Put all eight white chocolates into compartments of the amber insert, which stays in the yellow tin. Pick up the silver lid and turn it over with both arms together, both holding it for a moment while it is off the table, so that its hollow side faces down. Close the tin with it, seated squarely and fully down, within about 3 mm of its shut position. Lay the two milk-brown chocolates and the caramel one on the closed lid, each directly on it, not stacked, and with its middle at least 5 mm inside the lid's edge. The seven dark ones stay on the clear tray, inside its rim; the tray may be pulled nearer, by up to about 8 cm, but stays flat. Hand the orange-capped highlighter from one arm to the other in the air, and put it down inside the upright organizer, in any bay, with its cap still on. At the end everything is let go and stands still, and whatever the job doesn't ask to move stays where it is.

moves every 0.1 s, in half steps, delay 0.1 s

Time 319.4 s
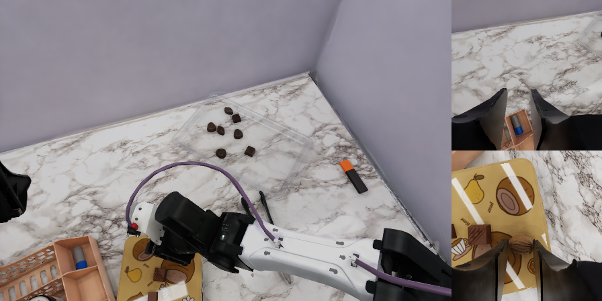C558 R469665294429569511517501599028 L416606310486543589599500515030

R496530494
R496530494
R496530494
R497528495
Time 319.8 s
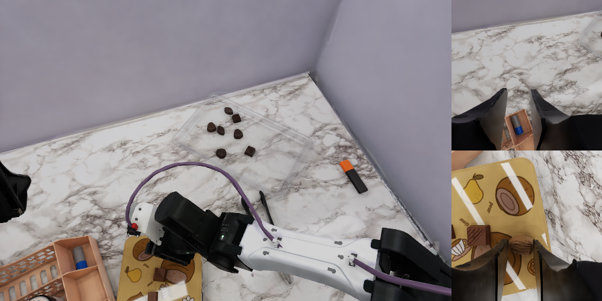C558 R468666294429570511517501599028 L416606310486543589599500515030

R500522494
R501512496
hold
hold
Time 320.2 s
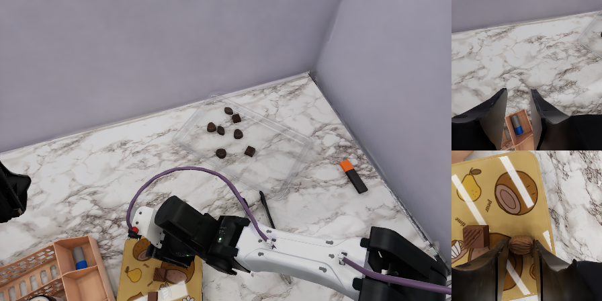C558 R468670293430570511517502599028 L416606310486543589599500515030

hold
hold
hold
R503500499500500500514
